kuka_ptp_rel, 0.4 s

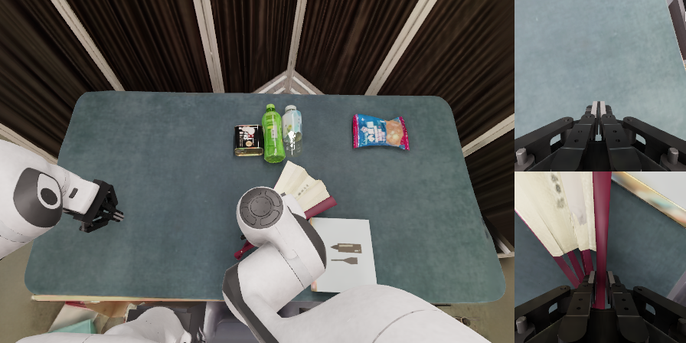R joints 23 -14 21 -165 5 150 52, 262 -25 109, 1 -5 -100, -85 -53 2, 12. L joints 1 -18 30 -162 -3 135 89, 290 373 128, -7 -26 -96, -98 21 1, 1. Camera 148 -7 852, 37 2 -93, 6 -100 1

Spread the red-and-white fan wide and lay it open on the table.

R: PTP_REL {A1 2.99, A2 6.16, A3 1.96, A4 4.37, A5 -3.54, A6 2.36, A7 -11.81}
R: GRIP(0.5)
L: PTP_REL {A1 -0.14, A2 0.27, A3 0.13, A4 -1.54, A5 -0.25, A6 1.82, A7 0.29}
L: GRIP(0.3)
